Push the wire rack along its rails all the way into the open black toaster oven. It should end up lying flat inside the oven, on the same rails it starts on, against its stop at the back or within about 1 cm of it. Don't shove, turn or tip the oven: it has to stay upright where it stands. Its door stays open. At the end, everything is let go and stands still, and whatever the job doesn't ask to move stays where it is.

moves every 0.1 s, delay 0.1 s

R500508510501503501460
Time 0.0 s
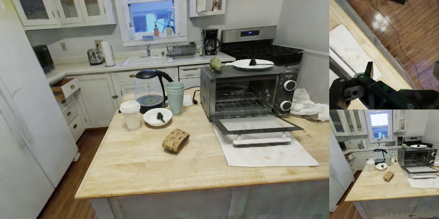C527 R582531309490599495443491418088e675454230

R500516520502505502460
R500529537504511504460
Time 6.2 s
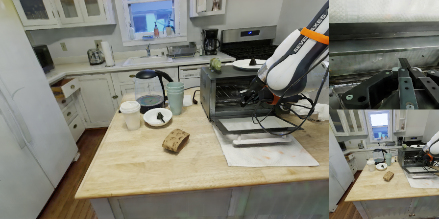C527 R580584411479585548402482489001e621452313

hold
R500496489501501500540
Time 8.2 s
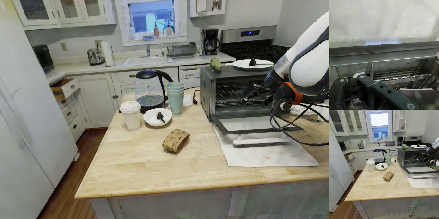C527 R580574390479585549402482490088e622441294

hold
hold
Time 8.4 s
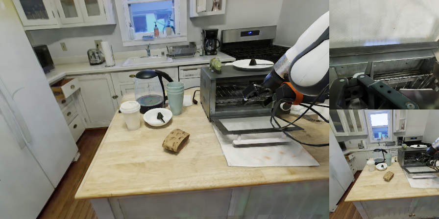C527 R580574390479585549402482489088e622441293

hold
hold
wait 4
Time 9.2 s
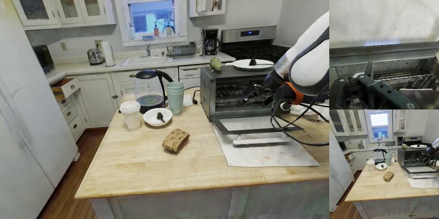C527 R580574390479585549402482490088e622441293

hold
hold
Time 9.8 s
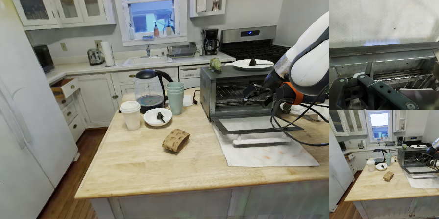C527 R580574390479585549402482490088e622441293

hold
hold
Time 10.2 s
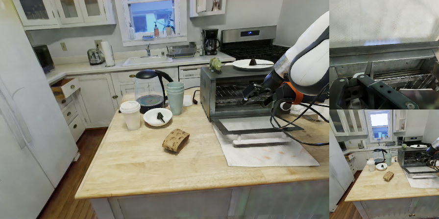C527 R580574390479585549402482490088e622441293

done
